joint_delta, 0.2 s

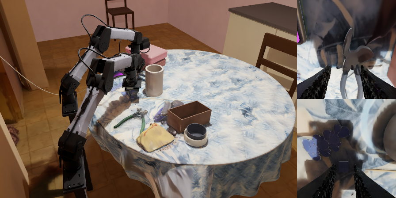R joints 49 147 132 -62 -4 -22, 348 195 26, 9 22 -97, 95 -32 1, 33. L joints 26 143 124 -73 0 -86, 427 439 24, -2 -1 -100, 93 37 -2, 55. Camera 103 -906 770, 24 79 -57, 96 -29 0

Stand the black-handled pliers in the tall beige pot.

R502505491503501498501 L501506487531499501499
